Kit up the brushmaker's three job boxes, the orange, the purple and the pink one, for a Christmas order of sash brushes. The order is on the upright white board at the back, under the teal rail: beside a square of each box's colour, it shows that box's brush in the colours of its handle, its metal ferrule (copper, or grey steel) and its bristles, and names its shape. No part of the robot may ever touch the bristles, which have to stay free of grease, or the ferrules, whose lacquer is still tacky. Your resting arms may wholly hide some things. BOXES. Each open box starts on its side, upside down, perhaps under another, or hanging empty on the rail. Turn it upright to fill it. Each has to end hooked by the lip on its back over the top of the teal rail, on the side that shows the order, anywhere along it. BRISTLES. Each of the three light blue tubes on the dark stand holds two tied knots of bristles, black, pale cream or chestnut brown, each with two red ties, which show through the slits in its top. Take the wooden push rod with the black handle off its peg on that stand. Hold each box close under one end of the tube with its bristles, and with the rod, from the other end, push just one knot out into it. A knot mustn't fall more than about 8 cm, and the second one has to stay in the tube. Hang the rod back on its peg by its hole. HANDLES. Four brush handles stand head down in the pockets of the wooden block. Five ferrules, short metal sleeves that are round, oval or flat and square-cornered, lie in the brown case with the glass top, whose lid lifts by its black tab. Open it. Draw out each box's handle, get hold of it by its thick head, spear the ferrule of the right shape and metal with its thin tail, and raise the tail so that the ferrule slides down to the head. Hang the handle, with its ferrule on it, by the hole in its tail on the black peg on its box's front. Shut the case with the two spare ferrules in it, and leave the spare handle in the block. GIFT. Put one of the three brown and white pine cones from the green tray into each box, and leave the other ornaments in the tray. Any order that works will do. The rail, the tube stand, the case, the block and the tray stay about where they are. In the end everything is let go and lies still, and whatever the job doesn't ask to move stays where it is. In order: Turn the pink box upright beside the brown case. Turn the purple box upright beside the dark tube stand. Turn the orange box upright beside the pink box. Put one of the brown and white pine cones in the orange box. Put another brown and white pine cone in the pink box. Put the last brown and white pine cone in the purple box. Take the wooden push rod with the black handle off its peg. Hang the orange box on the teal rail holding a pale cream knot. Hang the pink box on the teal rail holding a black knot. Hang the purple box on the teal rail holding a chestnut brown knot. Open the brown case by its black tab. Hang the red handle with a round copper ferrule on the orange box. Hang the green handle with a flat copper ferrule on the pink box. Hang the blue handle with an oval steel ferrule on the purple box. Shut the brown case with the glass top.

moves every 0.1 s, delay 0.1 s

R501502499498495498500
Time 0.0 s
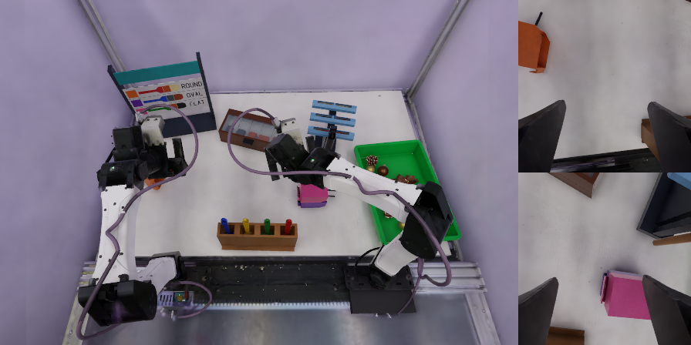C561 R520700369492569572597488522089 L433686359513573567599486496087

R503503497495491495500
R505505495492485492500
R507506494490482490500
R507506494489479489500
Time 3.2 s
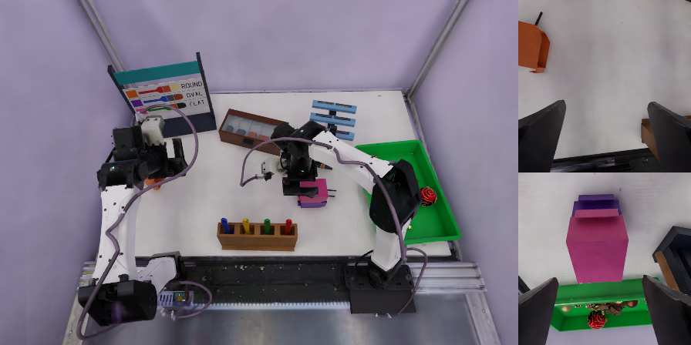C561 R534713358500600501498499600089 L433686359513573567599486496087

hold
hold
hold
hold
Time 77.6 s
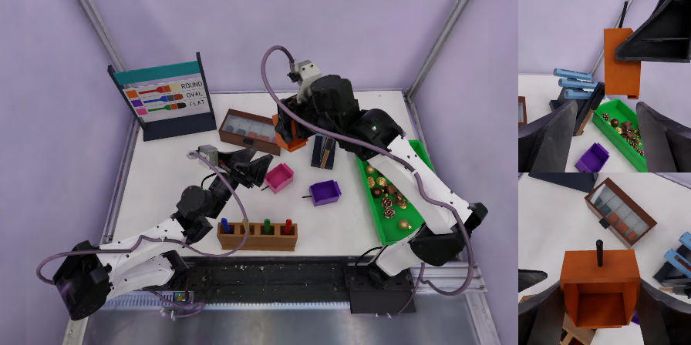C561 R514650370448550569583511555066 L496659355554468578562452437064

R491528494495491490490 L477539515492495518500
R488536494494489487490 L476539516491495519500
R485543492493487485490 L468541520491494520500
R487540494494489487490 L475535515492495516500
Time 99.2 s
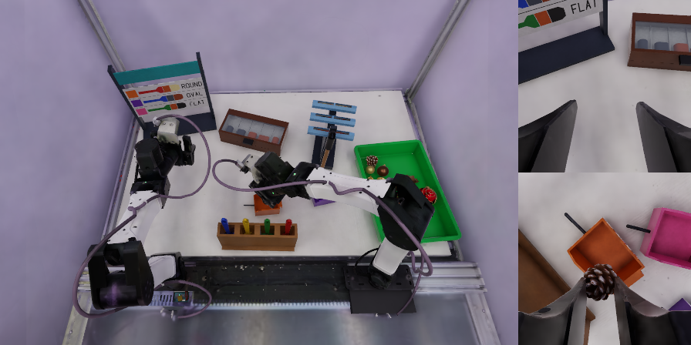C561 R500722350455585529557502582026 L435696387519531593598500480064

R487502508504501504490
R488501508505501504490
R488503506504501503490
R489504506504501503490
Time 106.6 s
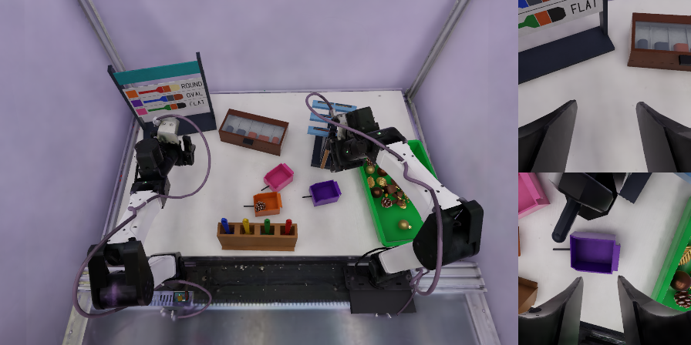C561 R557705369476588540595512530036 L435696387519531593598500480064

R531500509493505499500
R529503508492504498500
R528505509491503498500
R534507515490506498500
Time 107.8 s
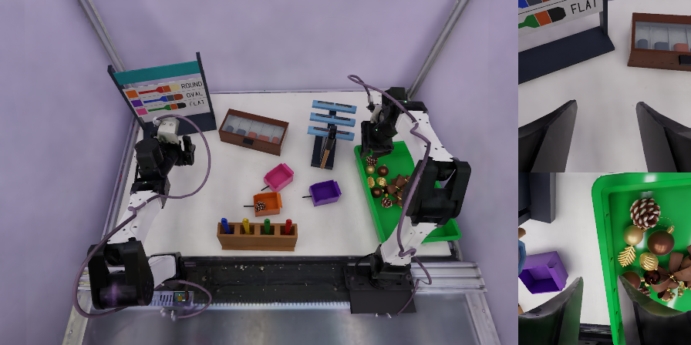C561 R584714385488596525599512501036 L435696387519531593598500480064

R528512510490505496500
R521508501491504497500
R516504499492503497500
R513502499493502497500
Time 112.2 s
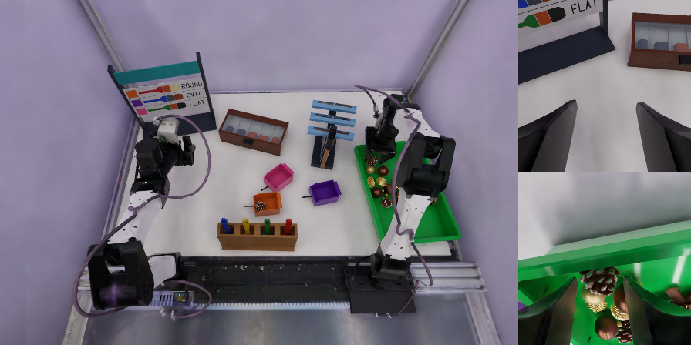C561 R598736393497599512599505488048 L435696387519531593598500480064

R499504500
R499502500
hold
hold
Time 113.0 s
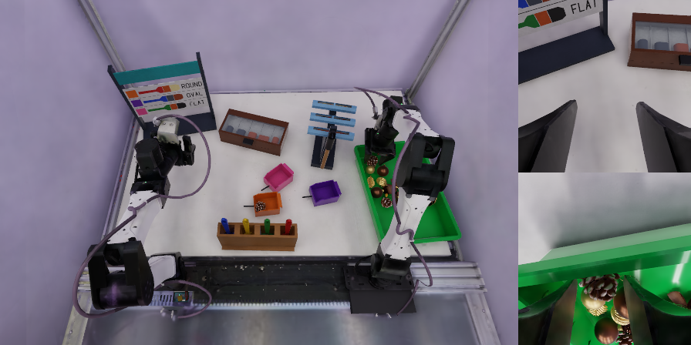C561 R598738393497599512599505488044 L435696387519531593598500480064

R500499500500499500461
R499499500500499500468
R499499500500499500468
R500499500500499500468
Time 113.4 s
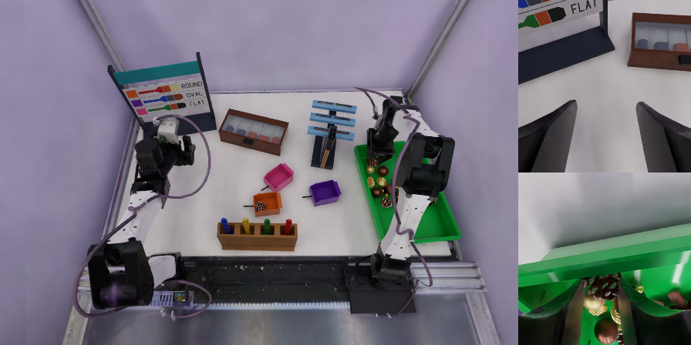C561 R598738393497599512599505488032 L435696387519531593598500480064

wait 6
R500484499
R500468498
R499453497500498500490
R498441498503497500490
R487432495505490499490
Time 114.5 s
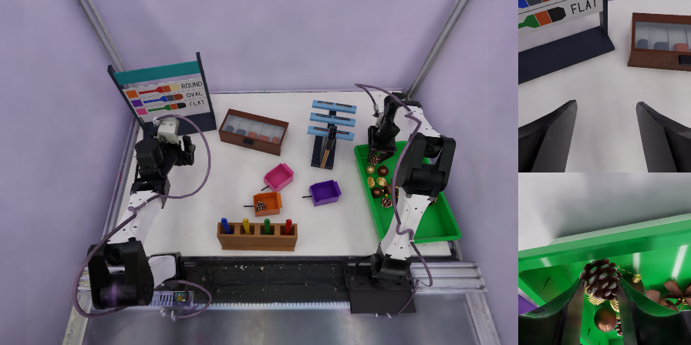C561 R598733392496599510599505489032 L435696387519531593598500480064

R478425492508483499490
R467421492510478499490
R459421492511476500490
R456425491511476500490
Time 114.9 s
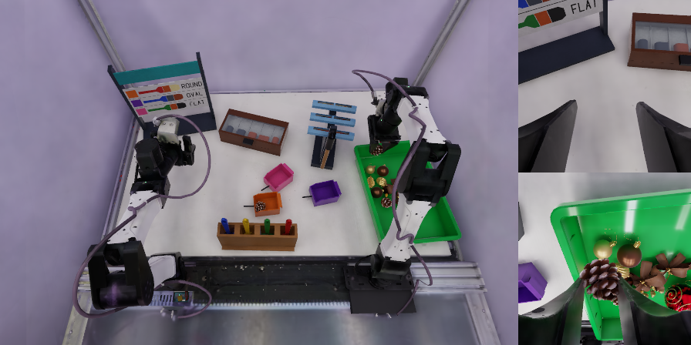C561 R592714391496599516600504504032 L435696387519531593598500480064

R456429489510477500490
R454433486509478500490
R452434486510478500490
R449437484510477501490
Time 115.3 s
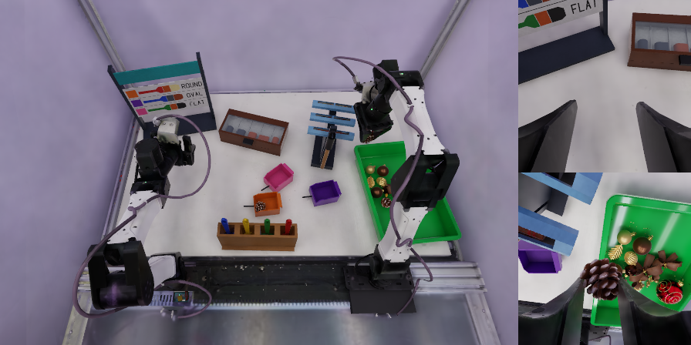C561 R578695391491597524596502527032 L435696387519531593598500480064

R448439482510477501490
R450450482509479501490
R453462483507481500490
R458477485504483500490
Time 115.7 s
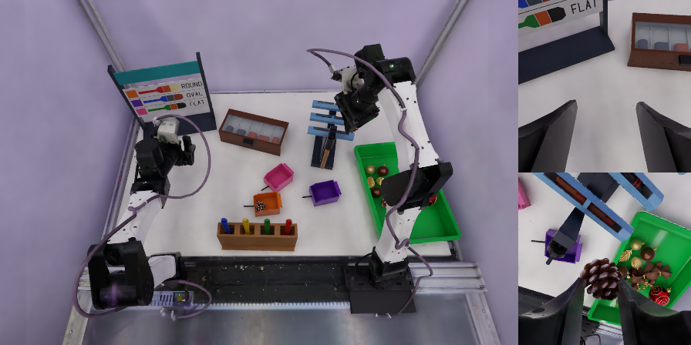C561 R562679387484594531587498549032 L435696387519531593598500480064

R459490489503483499490
R458500493502483499490
R456507494501483498490
R456515497500484498490
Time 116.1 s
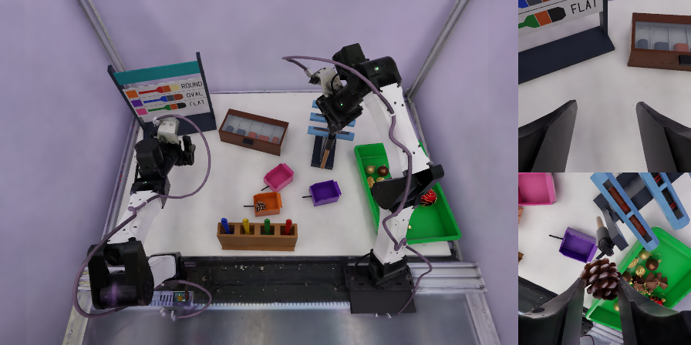C561 R549675383479593530576497564032 L435696387519531593598500480064

R458519499501485499490
R460522502501485499490
R471516505502490500490
R470518506503489501490
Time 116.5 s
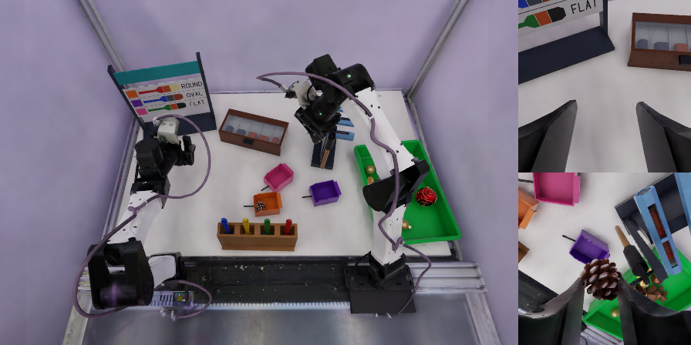C561 R537681380477595523565497576032 L435696387519531593598500480064

R469524505502489501490
R464530503501487500490
R469521503502489502490
R468523504502489502490
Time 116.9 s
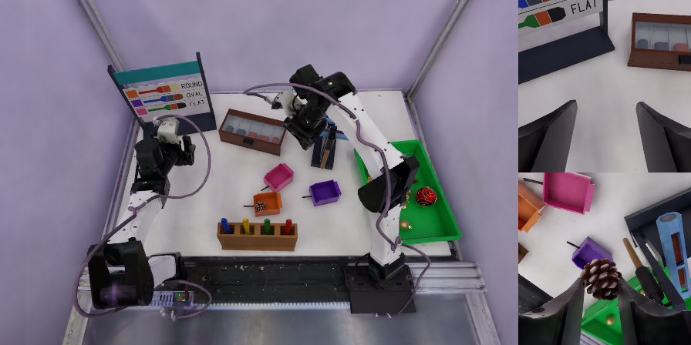C561 R529688379477596519556497583032 L435696387519531593598500480064

R469527504501489502490
R466533503501488501490
R470527502501490502490
R470529501500489502490
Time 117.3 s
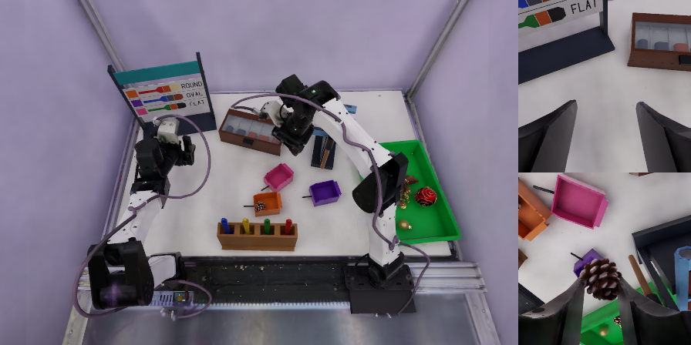C561 R522696378477596515546497589032 L435696387519531593598500480064

R470529502501489502490
R467534501501487502490
R473529499500489502490
R473531499500488502490
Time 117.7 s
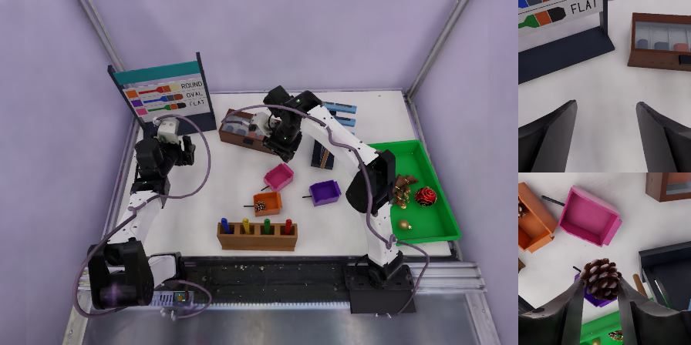C561 R515705377477597511537498593032 L435696387519531593598500480064

R475529501500489503490
R475530501500488502490
R476530499500488502490
R481523498500491502490
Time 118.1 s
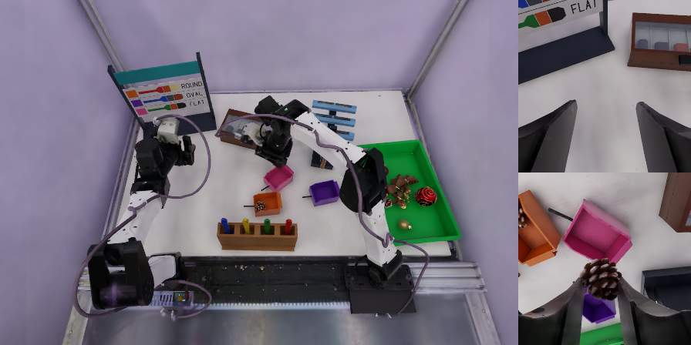C561 R510714377477597507527500596032 L435696387519531593598500480064

R486518499501493503490
R488514501501495503490
R489515501501496503490
R489513501501496503490
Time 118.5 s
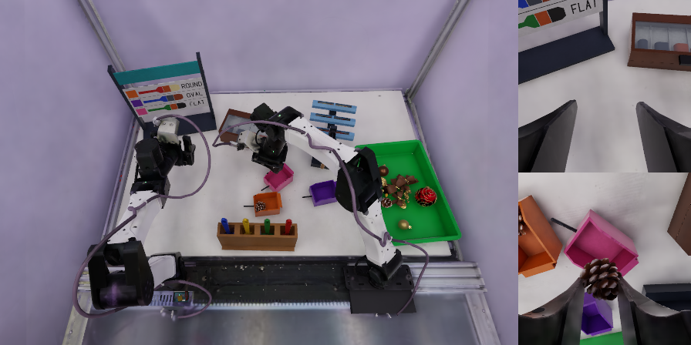C561 R508719376477597505520500598032 L435696387519531593598500480064

R490514500500497502490
R490513499500497502490
R490514499500497502490
R491514498500497502490
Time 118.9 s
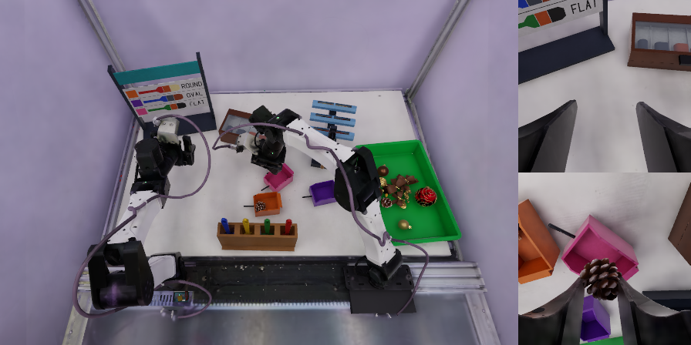C561 R507722376477597504518500598032 L435696387519531593598500480064

R491511499500497502490
R492508499500498502490
R493505499
R493503499
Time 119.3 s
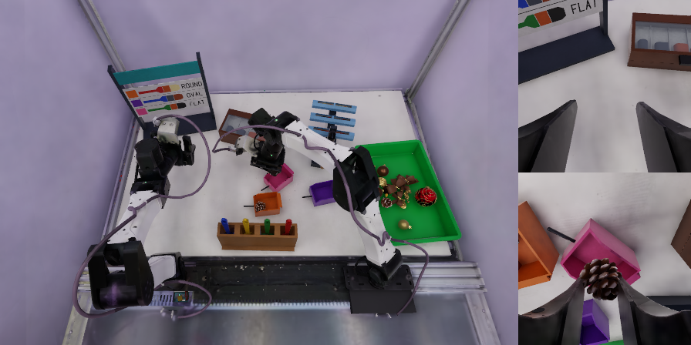C561 R506725376477597504517500599032 L435696387519531593598500480064

R493503499
R493503499
R494503499
R496503498
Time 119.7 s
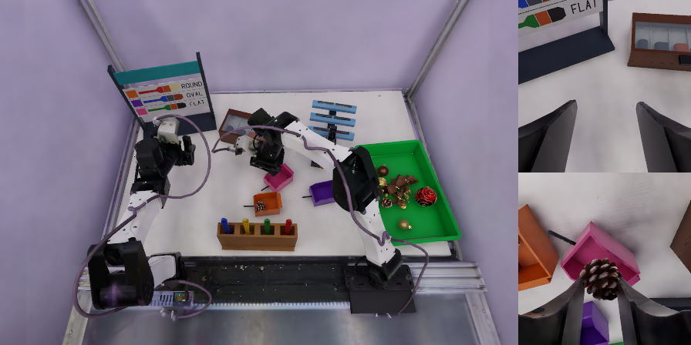C561 R505725376476597504516500599032 L435696387519531593598500480064

R498503499
hold
hold
hold
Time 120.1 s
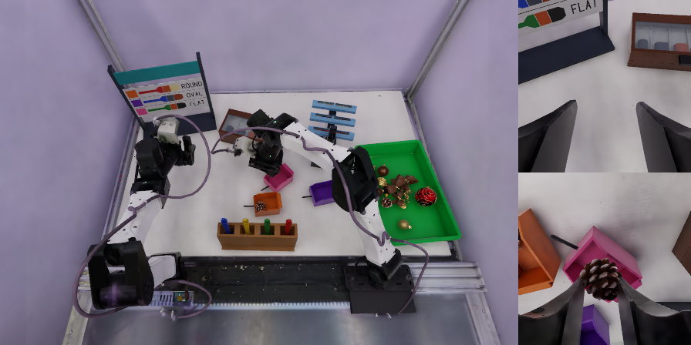C561 R504726376475597503516501599032 L435696387519531593598500480064

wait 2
R503498497
R504498495
R505497492
R505492492
R503486494502500502490
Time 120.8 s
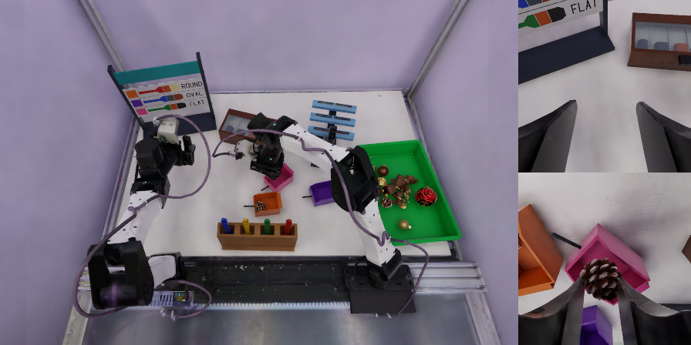C561 R506729374477597501515503599032 L435696387519531593598500480064

R501481496504500503490
R499478500504500504490
R498478501504500504490
R498480502504500504490
